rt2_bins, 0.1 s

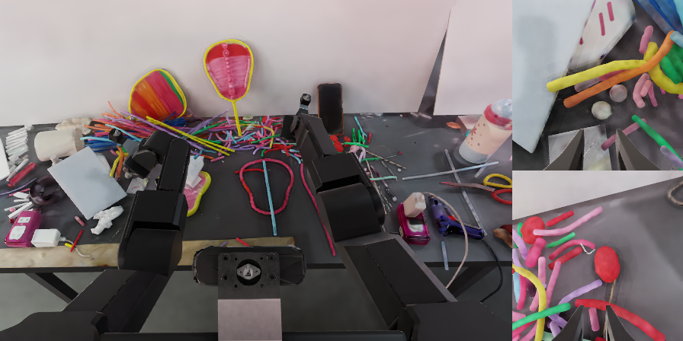R 736 -113 35, 64 17 -75, -7 -96 -28, 16. L 582 356 58, 22 66 -72, 95 -31 0, 24. Camera -21 -14 745, 65 2 -76, -1 -100 -3

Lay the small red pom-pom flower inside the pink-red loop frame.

0 128 128 128 128 128 128 211 128 128 128 128 128 128 191
